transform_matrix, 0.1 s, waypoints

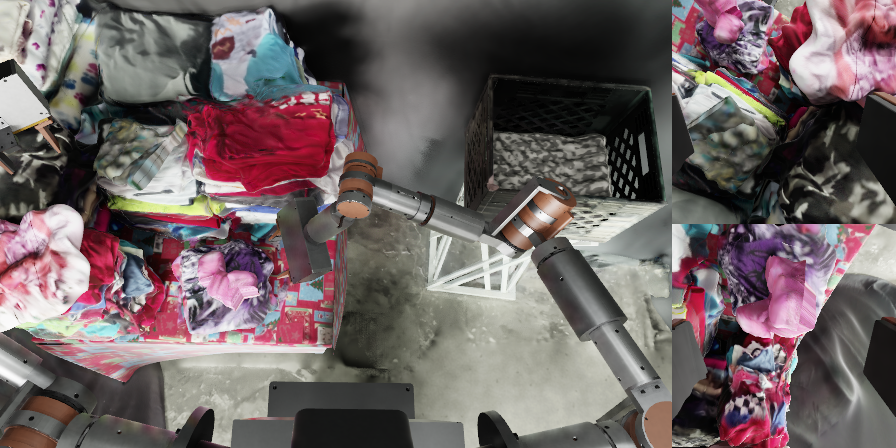R 351 132 311, -3 50 -86, -96 -26 -11, 71. L 451 533 551, -22 -13 -97, -50 87 0, 71. Camera 54 13 1268, 36 1 -93, 1 -100 0
right matrix: 0.284 -0.958 -0.034 0.351 -0.825 -0.262 0.501 0.132 -0.490 -0.114 -0.864 0.311; gripper: 0.071
left matrix: -0.837 -0.500 -0.220 0.451 -0.483 0.866 -0.130 0.533 0.255 -0.002 -0.967 0.551; gripper: 0.071

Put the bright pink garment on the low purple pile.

right matrix: 0.280 -0.959 -0.032 0.357 -0.824 -0.257 0.504 0.110 -0.492 -0.115 -0.863 0.342; gripper: 0.072
left matrix: -0.839 -0.498 -0.220 0.450 -0.481 0.867 -0.130 0.532 0.255 -0.003 -0.967 0.552; gripper: 0.072
